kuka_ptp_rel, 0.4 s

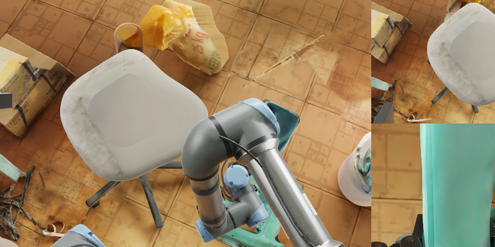R joints -61 -181 -111 20 88 44, 392 -225 342, -2 -5 -100, -28 -96 5, 44. L joints -46 -54 -110 -84 71 41, 377 343 1229, 46 0 -89, -2 -100 -1, 88. Camera 11 -70 2052, 37 2 -93, 4 -100 0

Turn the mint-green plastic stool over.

R: PTP_REL {A1 0.99, A2 -3.93, A3 9.91, A4 -11.96, A5 -1.01, A6 1.12}
R: GRIP(4.3)
